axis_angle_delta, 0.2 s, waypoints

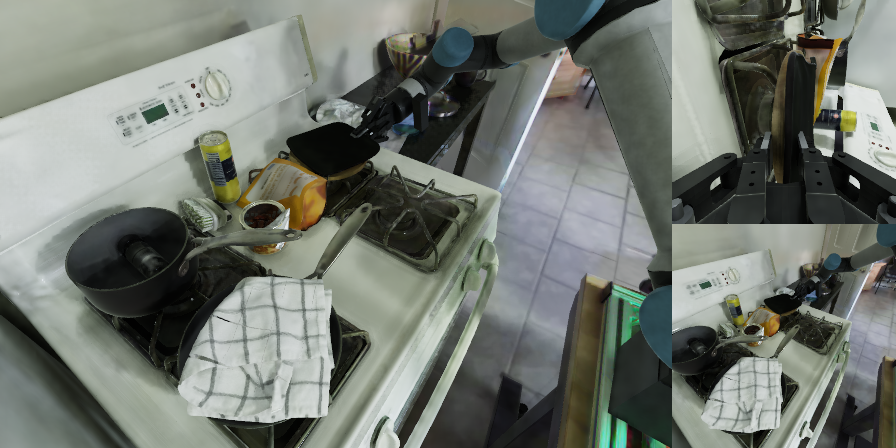R 719 -144 59, 24 92 -31, 8 30 95, 20. Camera 324 506 510, 41 -58 -70, -81 -58 1

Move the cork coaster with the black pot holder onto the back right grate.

gripper: 3.4
